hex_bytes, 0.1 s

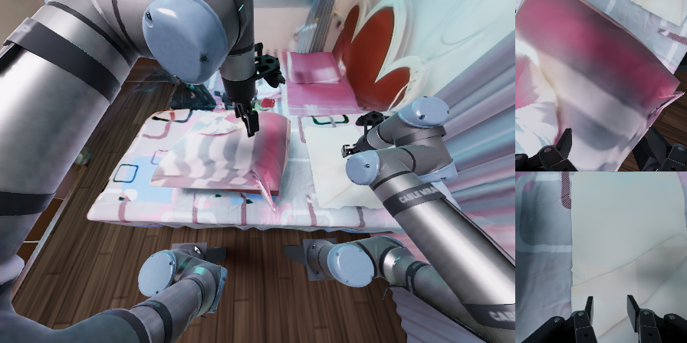R 412 525 342, 9 96 25, 100 -9 -2, 43. L -34 352 334, 3 100 1, 45 0 -89, 88. Camera 759, 2 90 44, 100 -2 0

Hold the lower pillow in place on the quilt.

800800800800800800807800800800800800800000
